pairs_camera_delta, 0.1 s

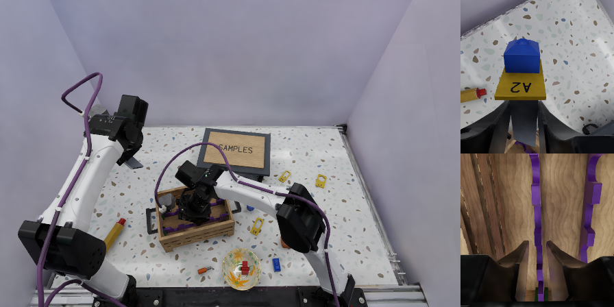R -116 227 836, -45 67 59, -23 -73 65, 21. L -329 1 751, -60 7 80, 55 -69 47, 28. Camera 871, 2 -62 -78

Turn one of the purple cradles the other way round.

R: position x=+19 y=-46 z=-38 rotation rx=-1.5 ry=+4.2 rz=+7.0 grip=+1 | L: position x=+0 y=+0 z=+0 grip=-28
